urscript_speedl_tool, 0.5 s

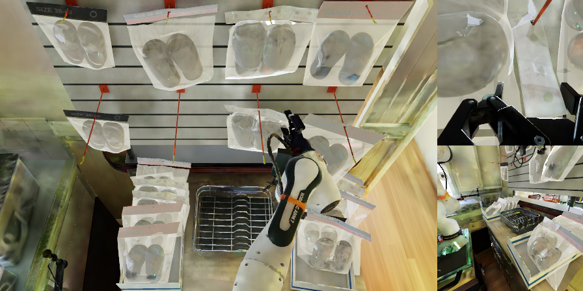R 230 849 739, -28 0 96, 3 -100 0, 70. Camera 1504, 0 80 59, 100 0 0

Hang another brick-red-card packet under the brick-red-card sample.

speedl(in_tool([0.019, -0.029, -0.112, 0.00, 0.08, 0.00]), a=5)
rq_move(43)
